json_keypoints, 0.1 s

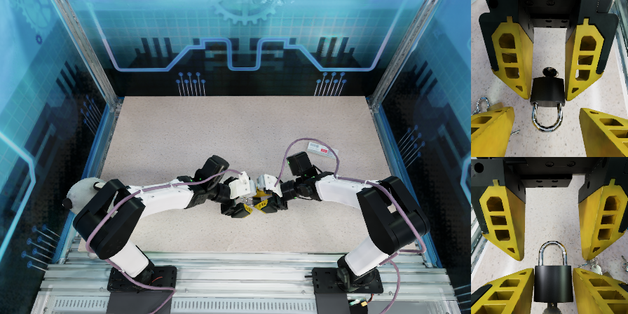R 225 -43 89, -8 86 -51, 100 8 -2, 31. L 223 -11 91, 6 -77 -64, -99 -10 3, 57. Camera -166 19 938, 55 1 -83, 1 -100 -1
{"right": {"points": [234.8, -145.7, 150.2, 199.3, -45.2, 89.4, 250.5, -40.9, 88.3]}, "left": {"points": [216.0, 80.8, 167.9, 184.8, -15.1, 92.3, 261.5, -7.3, 90.1]}}

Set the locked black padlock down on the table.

{"right": {"points": [234.9, -145.6, 150.2, 214.8, -43.8, 89.1, 234.7, -42.1, 88.6]}, "left": {"points": [216.0, 80.8, 167.9, 204.9, -13.0, 91.7, 241.4, -9.3, 90.6]}}
